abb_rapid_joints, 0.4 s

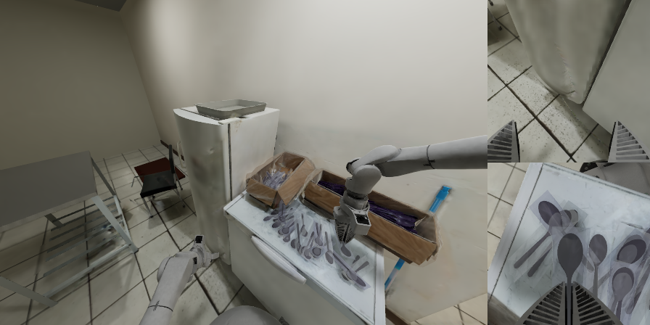R joints 72 -65 -155 -98 -19 41 53, 386 -407 78, -13 -10 -99, 30 94 -14, 6. L joints 68 -1 0 -103 1 55 0, 445 224 -177, 50 0 -87, 0 -100 0, 119. Base. Camera 58 25 663, 86 -1 -52, 0 -100 1
T_ROB_R: MoveAbsJ [72.3,-64.6,-154.5,-98.4,-18.6,41.2,53.5], vmax, fine, tool0;
T_ROB_R: g_MoveTo 5.8;
T_ROB_L: MoveAbsJ [67.6,-0.7,0.1,-103.0,0.6,55.3,-0.2], vmax, fine, tool0;
T_ROB_L: g_MoveTo 119.2;
Set_base [0.0,0.0,0.0];

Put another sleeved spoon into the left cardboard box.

T_ROB_R: MoveAbsJ [69.1,-56.7,-146.8,-90.9,-12.3,35.3,50.3], vmax, fine, tool0;
T_ROB_R: g_MoveTo 1.9;
Set_base [0.0,0.0,-0.2];
